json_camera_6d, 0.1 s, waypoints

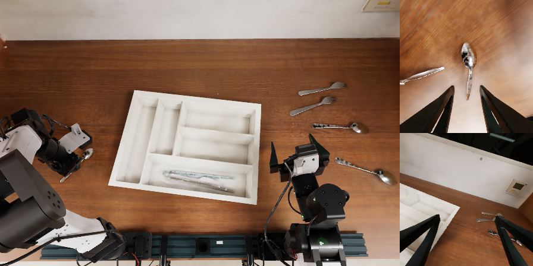R 238 25 680, -11 -87 48, 96 -22 -18, 94. L -398 95 809, -2 36 93, 80 56 -20, 46. Camera 813, 0 -40 -91
{"right": {"position": [0.238, 0.025, 0.680], "rotation": [-0.258, -0.441, -0.860, 0.959, -0.221, -0.175], "gripper": 0.094}, "left": {"position": [-0.398, 0.095, 0.809], "rotation": [0.594, -0.744, 0.305, 0.804, 0.560, -0.200], "gripper": 0.046}}

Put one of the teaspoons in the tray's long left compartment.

{"right": {"position": [0.238, 0.025, 0.679], "rotation": [-0.258, -0.439, -0.860, 0.959, -0.221, -0.175], "gripper": 0.094}, "left": {"position": [-0.392, 0.115, 0.833], "rotation": [0.607, -0.725, 0.325, 0.795, 0.548, -0.261], "gripper": 0.047}}
